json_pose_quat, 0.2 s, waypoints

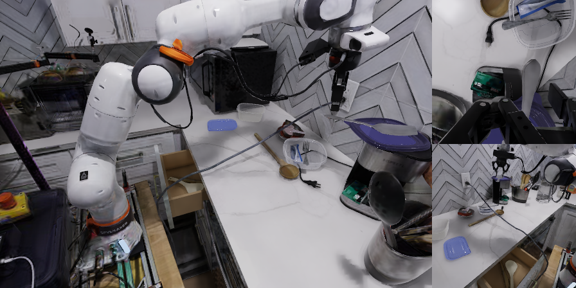R 698 -186 310, 16 -4 -99, 82 57 11, 46. Camera 112 -558 582, 36 74 -57, 90 -44 -1
{"arm": {"position": [0.698, -0.186, 0.310], "rotation": [0.078, 0.465, 0.882, 0.020], "gripper": 0.046}}

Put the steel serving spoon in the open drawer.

{"arm": {"position": [0.706, -0.184, 0.281], "rotation": [0.083, 0.484, 0.870, 0.025]}}
